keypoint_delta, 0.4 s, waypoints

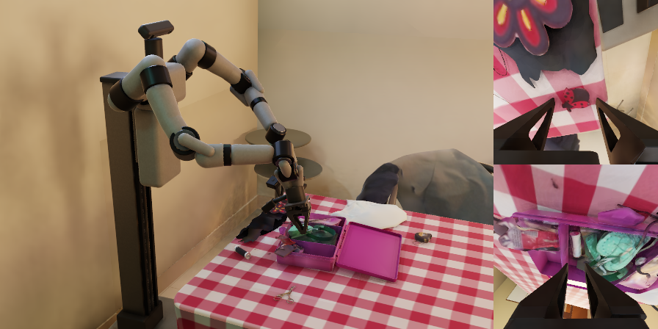R 172 764 1520, 23 95 -23, 22 18 96, 27. L 155 824 1892, 1 100 1, -74 0 67, 70. Camera 837, 0 34 94, 100 0 0

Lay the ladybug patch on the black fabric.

R502503499499498496501500504 L499505500503499497496500503
